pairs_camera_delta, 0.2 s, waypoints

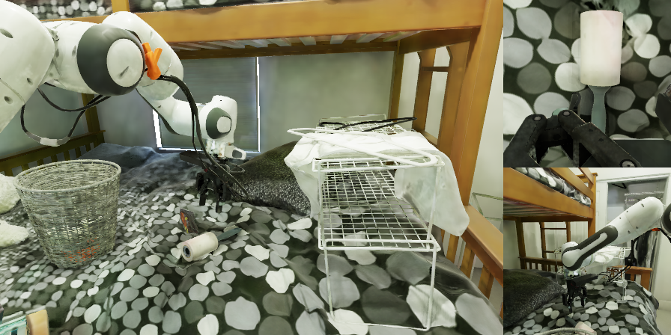R -131 129 978, -15 98 14, -74 -20 64, 76. Camera 560, -4 -95 -30

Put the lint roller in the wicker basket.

position x=+9 y=+2 z=+5 rotation rx=+0.0 ry=+0.3 rz=-2.4
